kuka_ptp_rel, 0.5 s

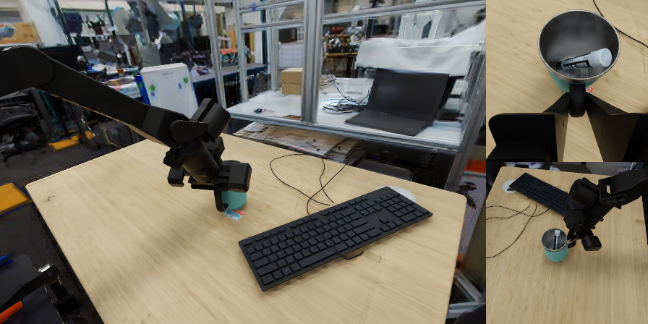R joints 0 131 92 -20 -13 -20, 543 35 99, 50 22 -84, 40 -92 0, 16. Camera 212 -351 430, 66 59 -47, 63 -77 -9

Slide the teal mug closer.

PTP_REL {A1 -1.98, A2 -1.49, A3 -2.71, A4 -1.61, A5 -3.28, A6 -7.40}
GRIP(0.0)
